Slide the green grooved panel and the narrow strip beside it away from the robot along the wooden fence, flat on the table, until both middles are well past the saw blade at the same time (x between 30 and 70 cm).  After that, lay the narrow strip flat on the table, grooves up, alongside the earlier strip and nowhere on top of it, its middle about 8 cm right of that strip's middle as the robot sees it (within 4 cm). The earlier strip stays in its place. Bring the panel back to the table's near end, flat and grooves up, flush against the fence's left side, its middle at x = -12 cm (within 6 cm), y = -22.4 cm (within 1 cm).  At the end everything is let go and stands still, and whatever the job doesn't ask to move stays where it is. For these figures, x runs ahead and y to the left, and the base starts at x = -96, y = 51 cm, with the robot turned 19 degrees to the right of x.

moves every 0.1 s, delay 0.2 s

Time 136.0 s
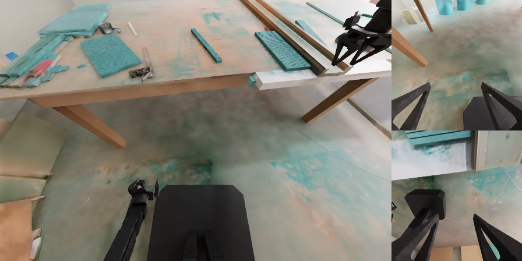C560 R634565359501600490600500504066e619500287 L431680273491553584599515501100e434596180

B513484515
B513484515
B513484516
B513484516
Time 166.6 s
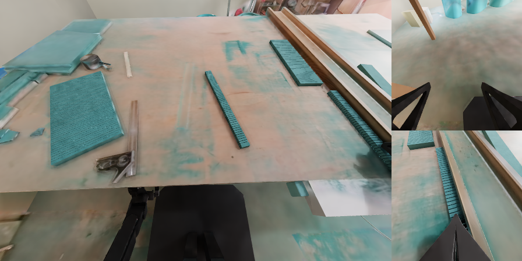C559 R642585284519567572597499475000e636484214 L429680276493553585599515498100e428596184

R464509482494499504500
R463503482495498505500
R471491487495498505514
R485479492495499504506
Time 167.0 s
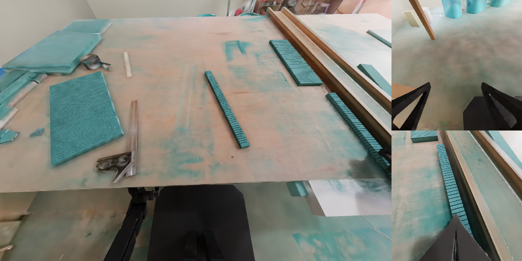C559 R633585279519569569597498475000e635482213 L429680276493553585599515498100e428596184

R504470511495498500509
R509470526493496498500
R509477537492495499518
R512484540491495500516
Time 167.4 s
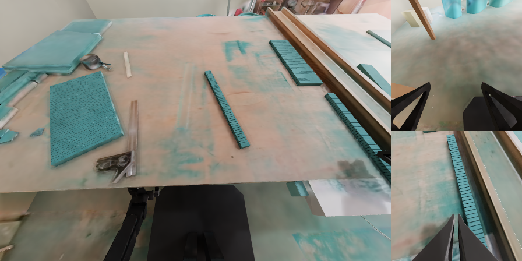C559 R627579280512579560598500480009e632477211 L429680276493553585599515498100e428596184

R511491536493496500509
R509493534494496501516
R508493529493496501515
R511491530495497500508
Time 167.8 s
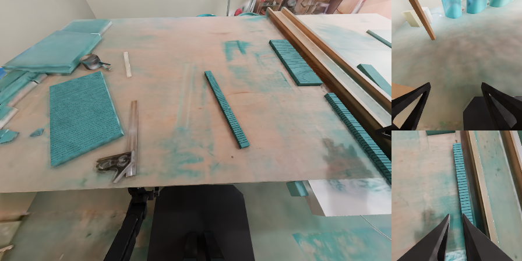C559 R629574291506588547599500489030e634479212 L429680276493553585599515498100e428596184

R508494525496498500500
R507497515
R505499513499500500510
R505501511497499500510
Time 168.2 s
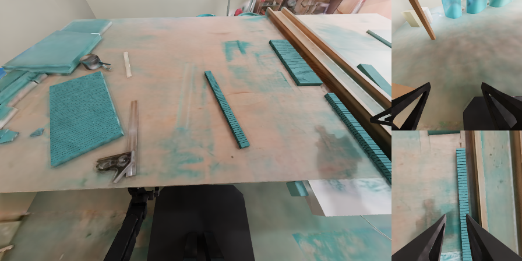C559 R630571300504591542600499493038e637485215 L429680276493553585599515498100e428596184

R504502517498499501506
R505502512
R505500512499500501500
R505500510498499500500
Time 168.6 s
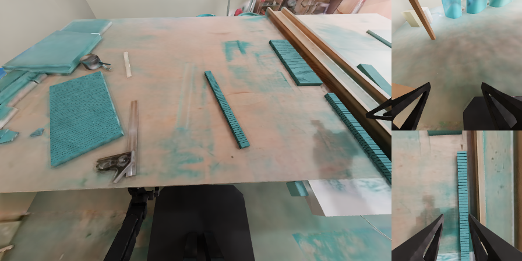C559 R631571303502593537600499495046e638490217 L429680276493553585599515498100e428596184

R505502511
R503505508499500501500
R504503505
R504503506
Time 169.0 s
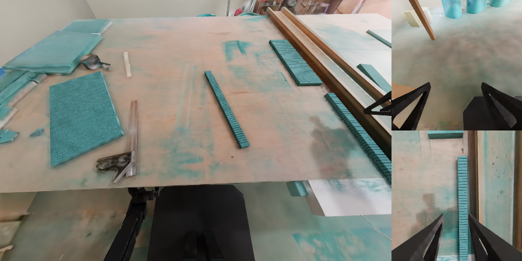C559 R631571306502594534600499497046e640494218 L429680276493553585599515498100e428596184

R504504504
R503505503
R502505503
R503505503
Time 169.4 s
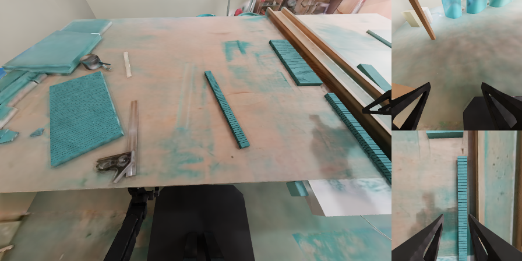C559 R632572307501594535600500497046e640495219 L429680276493553585599515498100e428596184

R503506503
R500500500
R500500500
hold
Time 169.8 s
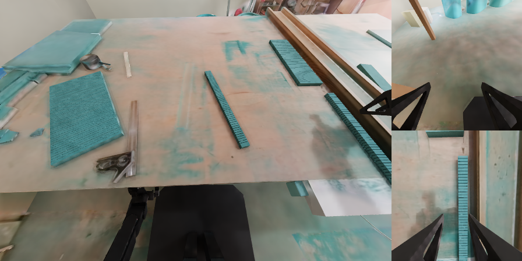C559 R632573307501594535600500497046e641496220 L429680276493553585599515498100e428596184

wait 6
R502504495496499500500
R504507491493499500500
R508512486488500500500
R512517481484501499500
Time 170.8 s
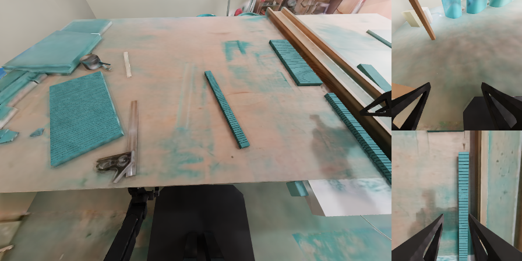C559 R631574305500595530600500499046e641497220 L429680276493553585599515498100e428596184

R512520482484501500500
R511520481483500500500
R510520489489501500500
R506520496495501501500
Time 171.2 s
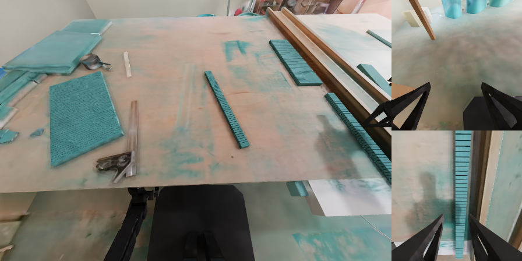C559 R635580296501600504600499500046e641500222 L429680276493553585599515498100e428596184

R504519497
R503520498
R503517498499501500492
R502515497498501500492
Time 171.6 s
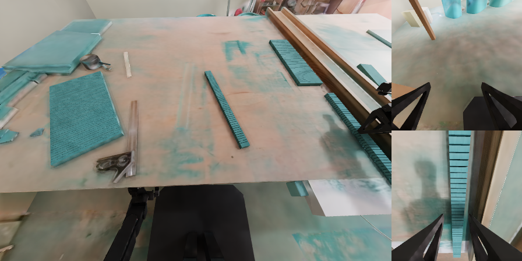C559 R636585296500600502600500500046e642504223 L429680276493553585599515498100e428596184

R503509496498501499483
R502507498499501500488
R502506497499501500494
R502506497
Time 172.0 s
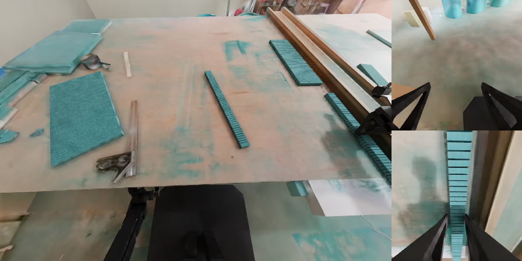C559 R636587296500600502600500500027e642505224 L429680276493553585599515498100e428596184

R502506497
R501506496
R501501496498500500491
R501495497498500500491
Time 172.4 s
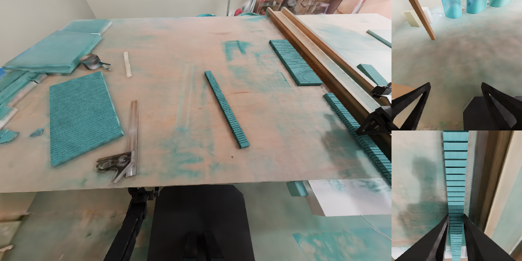C559 R636588296500600502600500500027e642505224 L429680276493553585599515498100e428596184

R501477499499501500491
R501460502
R504457504503499498490
R504458508505499498490
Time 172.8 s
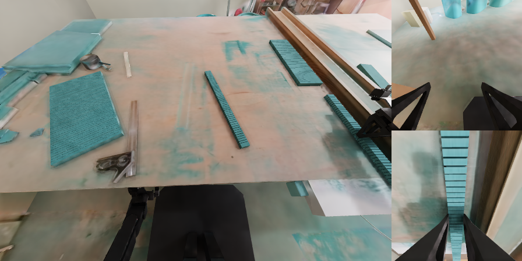C559 R635585293498600495600502498026e642504223 L429680276493553585599515498100e428596184

R501475504503499499490
R498485506504499499490e498490498
R499489504
R500490501
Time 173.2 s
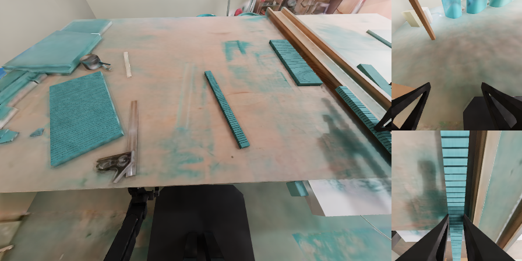C559 R636577294499600499600501499026e642500221 L429680276493553585599515498100e428596184

R500491502
R500491502
R500492502
R500495502
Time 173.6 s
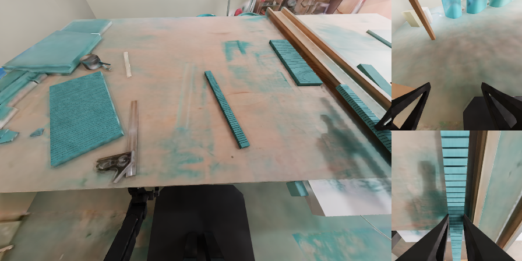C559 R636576294500600499600500499026e641499221 L429680276493553585599515498100e428596184

R500498501
hold
hold
R494499505
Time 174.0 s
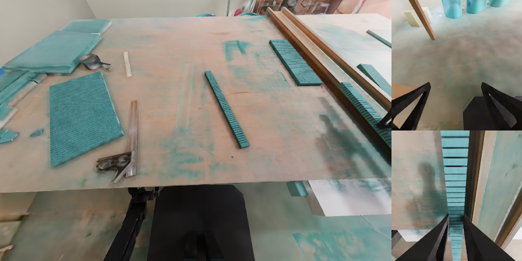C559 R636575294500600500600500499026e641500221 L429680276493553585599515498100e428596184

R489499509
R477502519501497501490
R466508524500496503490
R461507528503496505490
R464504528503496504490
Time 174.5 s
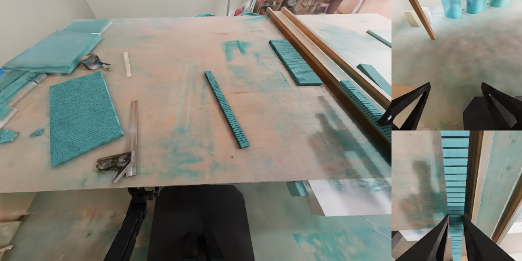C559 R632574298504600497600496500026e642507224 L429680276493553585599515498100e428596184

R470503524500496500490
R468505524499496500490
R473508517499495501490
R472508516499495501490
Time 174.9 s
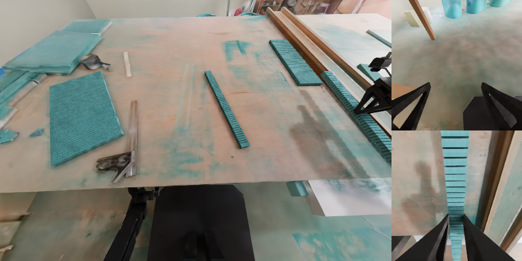C559 R621572309501600502600499501026e643516232 L429680276493553585599515498100e428596184

R472506519499497500490
R465504526500495500490
R473504519499495500490
R475504515499497500490
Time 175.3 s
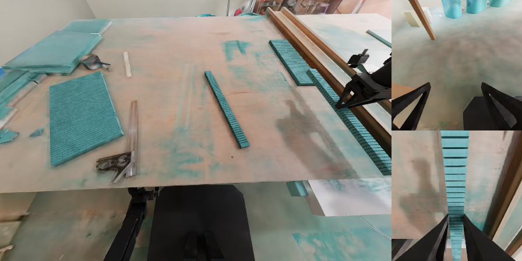C559 R611574315500600501600500505026e642517242 L429680276493553585599515498100e428596184

R472503517499498500490
R462504521500495500490
R458504521500494500490
R460504518499495499490e484497538
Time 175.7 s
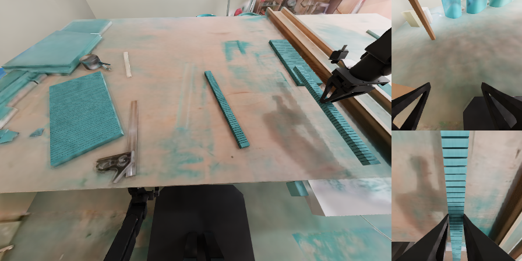C559 R602574321500600501600500507026e639517252 L429680276493553585599515498100e428596184

R461502518500495499490e482493538
R472502512500495500490
R473503511499496499490
R469503513499497499490
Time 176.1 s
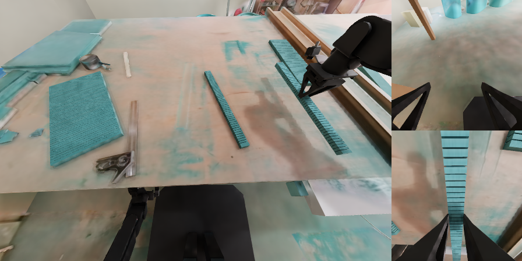C559 R589575328500600501599500512026e633517265 L429680276493553585599515498100e428596184

R458503518500494500490e476491538
R471502513500496500490e482485527
R478501509500497497490
R473505509500498498490
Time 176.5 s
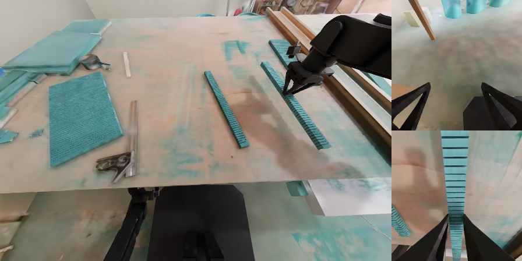C559 R577576332499600500599501517026e628516274 L429680276493553585599515498100e428596184

R460507510499495499490
R455507509499494499490e470491534
R459509506499496499490e470489531
R463506506500496497490
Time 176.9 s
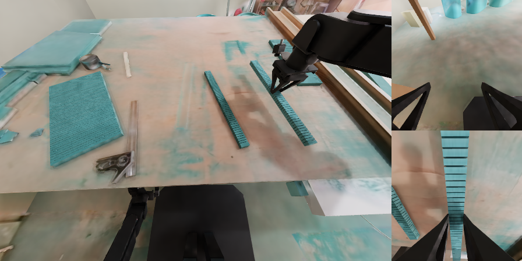C559 R565577334498600500598502518026e621514282 L429680276493553585599515498100e428596184

R475504504500497499490
R473506504500497499490
R470510504500498499490e472492522
R465511504500496499490e469490523
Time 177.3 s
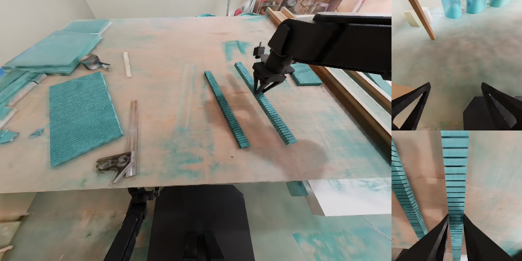C559 R556578336499600500598500521026e613512291 L429680276493553585599515498100e428596184

R476513504500495497490
R484517506
R493521504500500499504
R494522500
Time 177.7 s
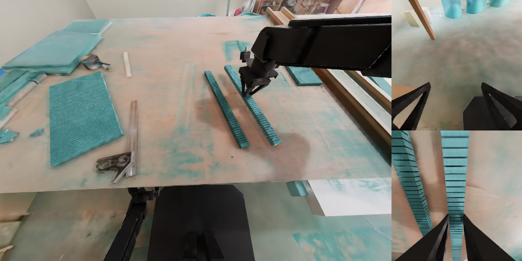C559 R546582337499600501597501524026e606512296 L429680276493553585599515498100e428596184

R496514500499499498514e491500506
R498509502e491496506
R497505502500499498509
R497501504
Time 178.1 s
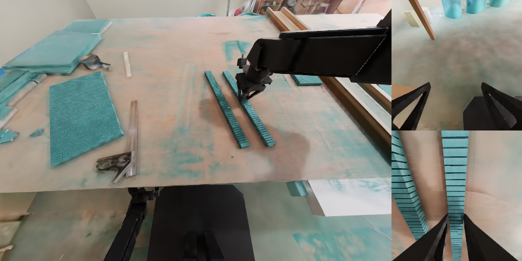C559 R546589336499600499597501524037e605514297 L429680276493553585599515498100e428596184

R497493503500499499506
R497485503500499499506
R497473504
R497467502
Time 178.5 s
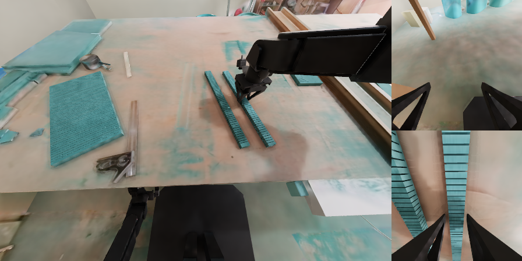C559 R546586337499600499597501524042e605511298 L429680276493553585599515498100e428596184

R496473501e496473499
R495481501e494477500
R500492502
R499501499
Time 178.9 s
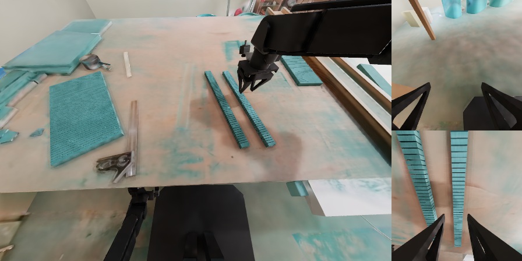C559 R545575338499600500597501524043e605505297 L429680276493553585599515498100e428596184

R499504498
R499504498
R499504498
R498503499
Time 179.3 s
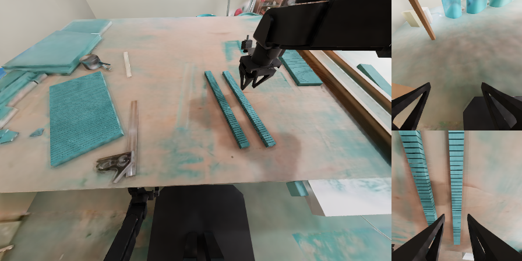C559 R545575337499600500597501524043e604502296 L429680276493553585599515498100e428596184

R497501499
R497501500
hold
hold
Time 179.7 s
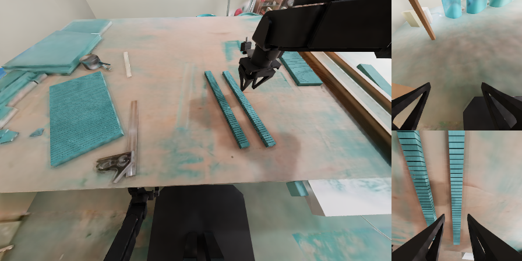C559 R545575337500600500597500524043e604502297 L429680276493553585599515498100e428596184

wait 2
R506499505502502500500
R513499510504504500500
R525498517507507501495
R534497523509509501495
